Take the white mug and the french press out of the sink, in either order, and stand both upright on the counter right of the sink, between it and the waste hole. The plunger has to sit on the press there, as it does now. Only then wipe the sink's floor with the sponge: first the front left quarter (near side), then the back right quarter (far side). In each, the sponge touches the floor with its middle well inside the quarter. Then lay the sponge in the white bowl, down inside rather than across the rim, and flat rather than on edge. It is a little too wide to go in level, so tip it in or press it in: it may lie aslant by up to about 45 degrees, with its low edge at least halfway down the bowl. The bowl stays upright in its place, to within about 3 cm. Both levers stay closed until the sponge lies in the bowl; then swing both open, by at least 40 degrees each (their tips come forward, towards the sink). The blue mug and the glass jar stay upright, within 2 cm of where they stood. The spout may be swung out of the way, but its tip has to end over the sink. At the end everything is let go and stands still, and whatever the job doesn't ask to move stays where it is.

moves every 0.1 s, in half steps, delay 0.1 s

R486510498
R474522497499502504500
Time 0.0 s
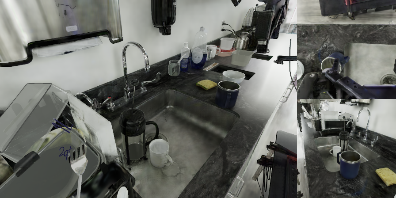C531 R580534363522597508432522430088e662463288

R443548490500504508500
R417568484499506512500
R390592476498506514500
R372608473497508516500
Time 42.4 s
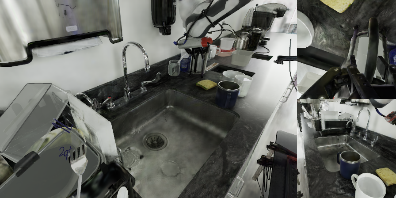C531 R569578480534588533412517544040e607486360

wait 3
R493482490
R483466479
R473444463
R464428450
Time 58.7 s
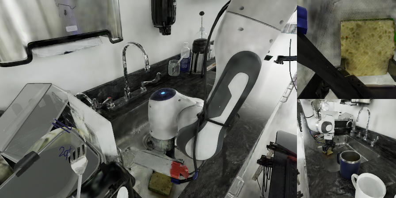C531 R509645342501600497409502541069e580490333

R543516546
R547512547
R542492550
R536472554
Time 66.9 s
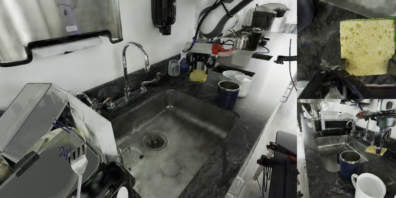C531 R562587444506599512411500545068e616470345

R566478538510504488490
R568480538512504489490
R571482542514504489490
R582482547515506490490
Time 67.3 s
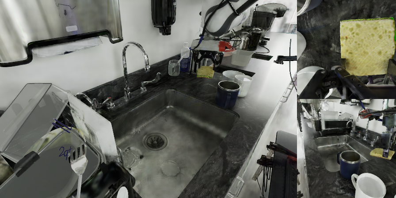C531 R573584450510598516412502547068e619469345

R566486538515506492490
R569488537515506492490
R573490536517506490490
R583492539520508489490
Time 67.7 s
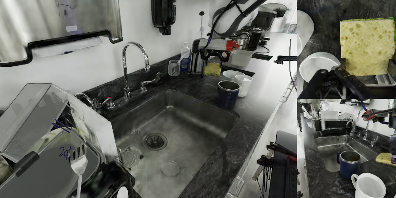C531 R583583455514597521412502548068e621469344

R566492530515508492490
R569496528515508492490
R573498529517508492490
R584500533519510491490
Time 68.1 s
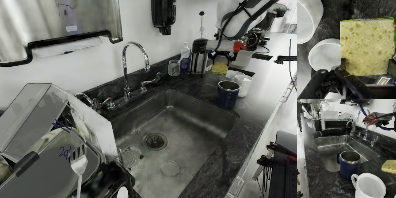C531 R594583459518595527414502550068e623468344

R567498526517508492490
R569498526517508492490
R571498529517508492490
R573498529517508490490
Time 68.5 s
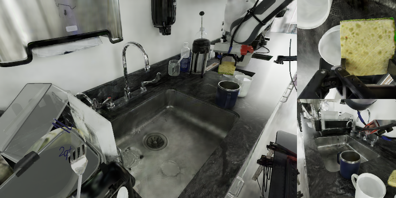C531 R606585463522592532415501553068e625468344

R572506531517508492490
R568512532517506492490
R552524530512506493490
R537534530510504495490
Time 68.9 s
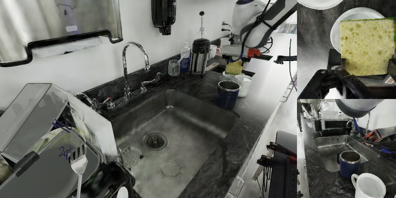C531 R617586466525589537417501555068e626468345

R520544531507504496490
R511548532507502496490
R508548531507502496490
R507546533506502495490
